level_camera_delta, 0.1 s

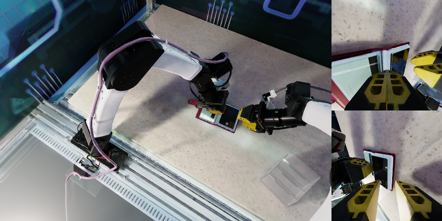R 272 675 337, -64 71 30, 64 71 -31, 33. L 198 687 374, 50 83 -24, 76 -56 -34, 0. Camera 705, 0 87 49, 100 0 0

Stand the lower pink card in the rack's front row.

R493502505500500500501 L500500500500500500501
